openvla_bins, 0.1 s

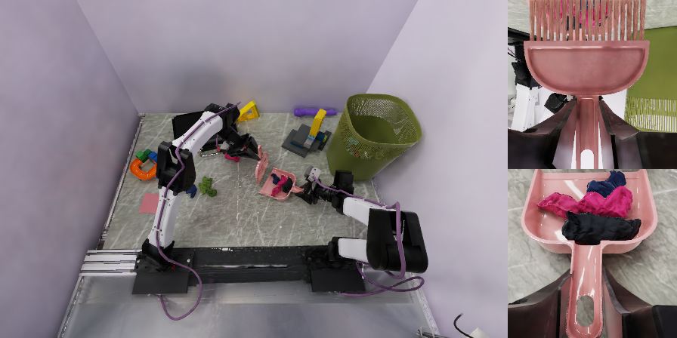R 186 93 894, -79 -17 59, 49 -76 44, 26. L 14 -51 852, 63 60 49, 38 -79 48, 22. Camera 858, 2 -52 -86

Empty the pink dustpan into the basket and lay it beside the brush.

128 128 128 128 128 128 0 125 127 129 127 128 127 0
